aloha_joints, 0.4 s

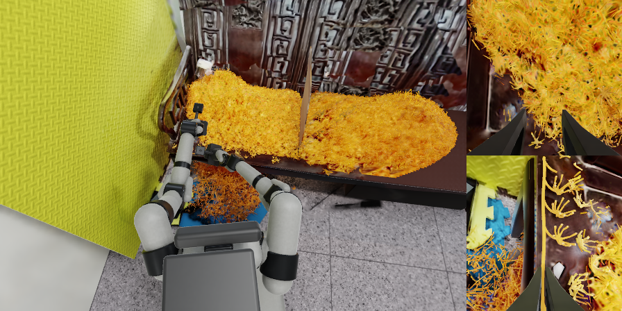R joints -22 6 -42 -64 -17 8 -29, 549 85 15, 41 63 -66, 91 -23 35, 4. L joints -26 -8 -6 -72 -4 60 -9, 651 90 116, 58 -16 -80, -26 -97 0, 32. Camera -135 -32 1227, 48 -2 -88, -7 -100 -2
[-0.446, -0.140, -0.105, -1.250, -0.064, 1.054, -0.161, 0.36, -0.392, 0.104, -0.728, -1.109, -0.303, 0.148, -0.499, 0.04]

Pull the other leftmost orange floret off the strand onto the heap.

[-0.401, 0.026, -0.114, -1.379, -0.026, 1.133, -0.240, 0.36, -0.392, 0.104, -0.728, -1.109, -0.303, 0.148, -0.499, 0.00]
